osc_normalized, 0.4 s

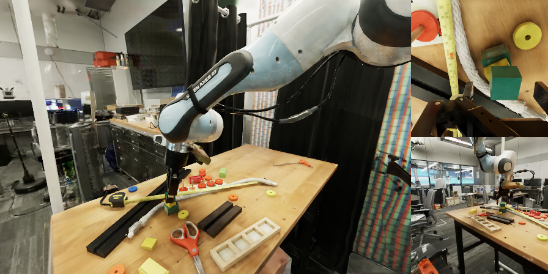R 674 145 64, 12 21 -97, -87 49 0, 71. Camera 212 400 395, 71 -66 -24, -69 -72 -3

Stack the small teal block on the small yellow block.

[0.002, 0.002, 0.288, 0.000, 0.000, 0.000, -1.00]
